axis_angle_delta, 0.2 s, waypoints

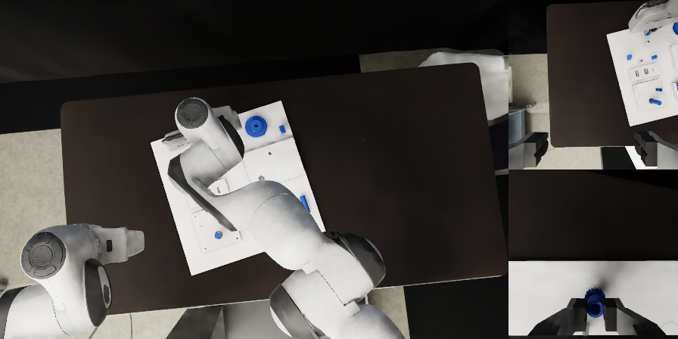R 630 131 40, -1 0 -100, 22 -98 0, 15. L 380 350 292, 2 1 -100, -3 -100 -2, 78. Camera 402 23 1285, 10 -1 -99, -10 -99 0

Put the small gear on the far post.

right position: 0.1 0.0 -1.0; rotation: 0.26 -0.96 -0.07 0.2; gripper: 0.9
left position: 0.1 -0.1 0.0; rotation: -0.08 0.78 -0.62 0.1
